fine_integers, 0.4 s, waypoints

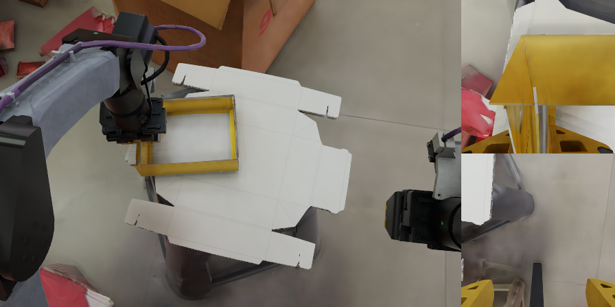R 259 -239 132, 28 0 -96, 0 -100 0, 56. L 380 188 20, -3 -1 -100, 16 -99 0, 11. Camera 118 7 700, 34 4 -94, 10 -99 0
25916,-23904,13204,31076,10,4386,5598,37974,18771,2014,31288,2450,-435,1103

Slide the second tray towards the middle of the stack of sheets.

25920,-23899,13207,31076,13,4386,5702,38027,19287,2413,31309,2151,-278,0
